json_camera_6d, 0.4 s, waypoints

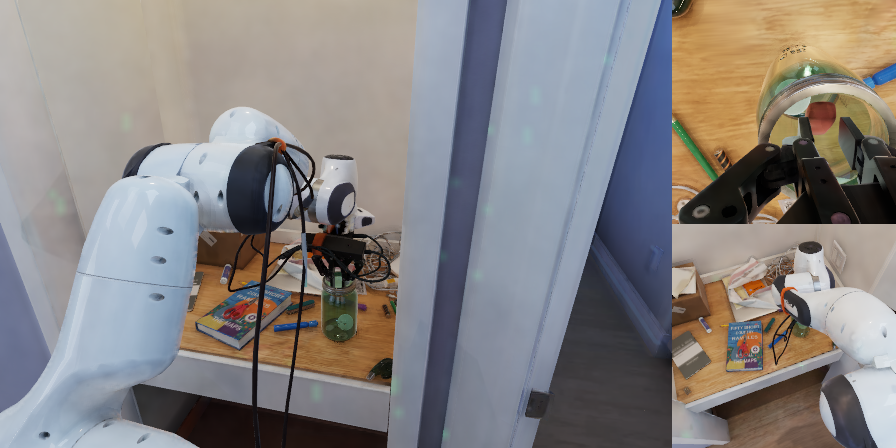R 6 160 1089, 0 90 43, -96 -12 25, 26. Camera 761, 0 -90 -43
{"arm": {"position": [0.006, 0.160, 1.089], "rotation": [-0.278, 0.418, -0.865, -0.961, -0.119, 0.251], "gripper": 0.026}}

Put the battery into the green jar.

{"arm": {"position": [0.006, 0.138, 1.067], "rotation": [-0.282, 0.416, -0.865, -0.959, -0.122, 0.254], "gripper": 0.035}}
